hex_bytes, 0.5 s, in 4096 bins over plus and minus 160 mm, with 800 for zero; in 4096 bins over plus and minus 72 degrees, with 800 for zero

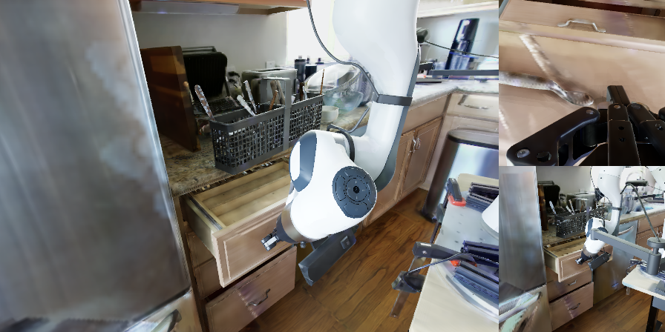R 47 444 490, -25 77 59, -80 18 -57, 0. Camera 319, -2 44 90, 100 4 0

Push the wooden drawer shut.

518827B7A7CB68581EFFF
